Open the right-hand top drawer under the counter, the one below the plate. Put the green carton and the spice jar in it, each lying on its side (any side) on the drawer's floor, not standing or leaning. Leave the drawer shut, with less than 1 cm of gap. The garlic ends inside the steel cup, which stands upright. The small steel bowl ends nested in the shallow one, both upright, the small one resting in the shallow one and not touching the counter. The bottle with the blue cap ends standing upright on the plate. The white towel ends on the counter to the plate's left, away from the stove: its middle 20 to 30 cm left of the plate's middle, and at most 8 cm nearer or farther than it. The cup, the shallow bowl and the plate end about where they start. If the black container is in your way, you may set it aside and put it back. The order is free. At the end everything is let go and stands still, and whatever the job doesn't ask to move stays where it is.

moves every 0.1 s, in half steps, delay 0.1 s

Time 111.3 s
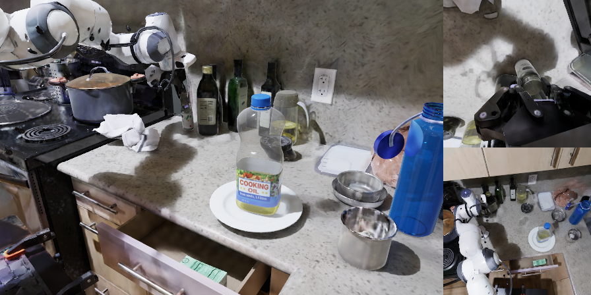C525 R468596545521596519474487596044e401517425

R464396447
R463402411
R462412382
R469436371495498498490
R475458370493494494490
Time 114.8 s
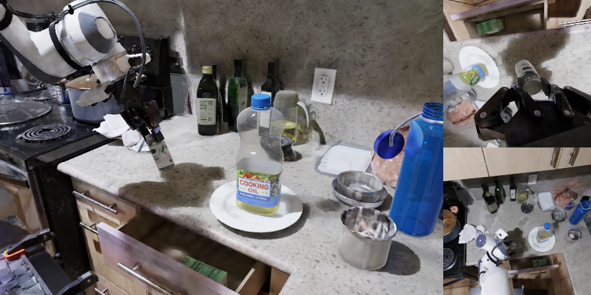C525 R459586437542590495429537560044e387462352

R524484441499484486490
R525488439498484484490
R527492427495482483490
R527488449499488486490
R523494450500490485490
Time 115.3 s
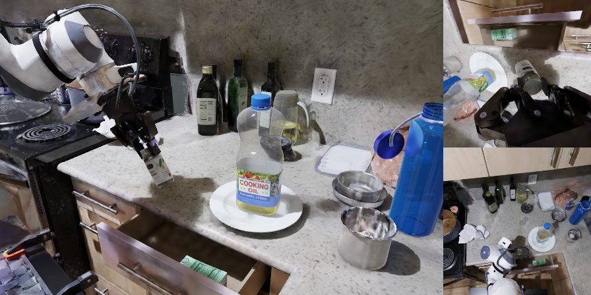C525 R458589422547588493426544550044e385462342

R525500449500492483490
R526506445500492483490
R525502460502496484490
R525500471505498485490
R526498479505500485490
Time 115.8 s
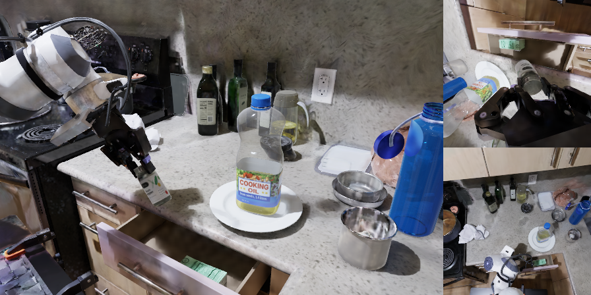C525 R457594410552585491426550544044e383463336

R529498482506500487490
R529498486506500487490
R531494492506500487490
R533492496506500489490
R534490499506502489490
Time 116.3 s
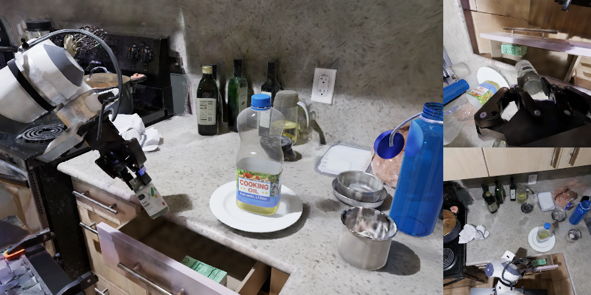C525 R456598405555583491427553543044e382463336

R534490499506502489490
R536490499505502490490
R536492499505500490490
R537488502505500491490
R537486507505502491490
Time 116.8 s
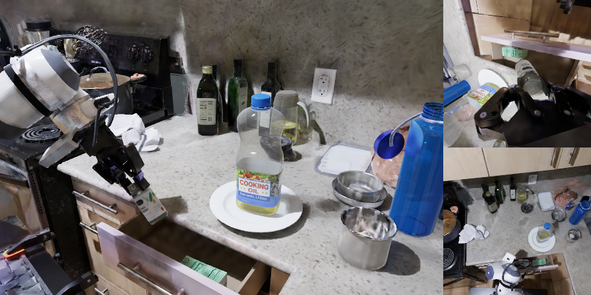C525 R456599402556582490428555542044e382463335

R537484511506502493490
R537482513506502493490
R537482513506502493490
R537482513506502493490
R537484513506500493490
R530488510504500494490
